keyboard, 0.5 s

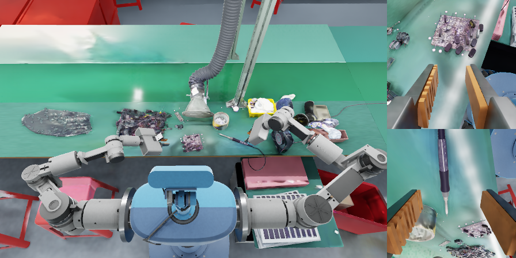R 284 1019 551, -32 94 13, -40 0 -92, 45. L -139 1020 520, 67 67 31, 42 1 -91, 21. Camera 1128, 0 86 51, 100 0 0

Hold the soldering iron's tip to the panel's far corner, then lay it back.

esc
